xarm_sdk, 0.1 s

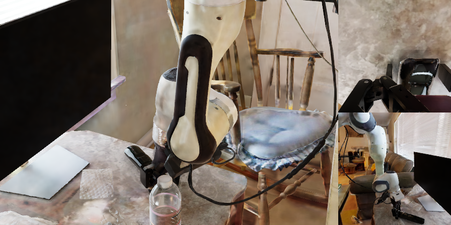R 513 -1 7, 15 -9 -99, 54 84 0, 69. Camera 182 783 702, 33 -81 -49, -93 -37 0
arm.set_servo_cartesian([513.0, -0.6, 7.5, 179.9, 9.9, 147.3])
arm.set_gripper_position(667)

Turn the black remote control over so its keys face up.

arm.set_servo_cartesian([497.8, 0.4, 16.4, 180.0, 14.1, 145.3])
arm.set_gripper_position(662)
